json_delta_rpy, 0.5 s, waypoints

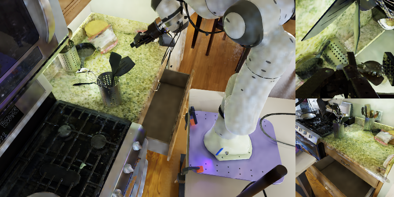R 364 456 334, -11 74 -67, -68 43 59, 37. Camera -521 274 1079, 60 8 -80, 13 -99 0

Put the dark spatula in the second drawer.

{"arm": {"position": {"x": 8.5, "y": 6.8, "z": 2.2}, "rotation": {"roll": -0.1, "pitch": 0.2, "yaw": 0.9}, "grip": 0.41}}
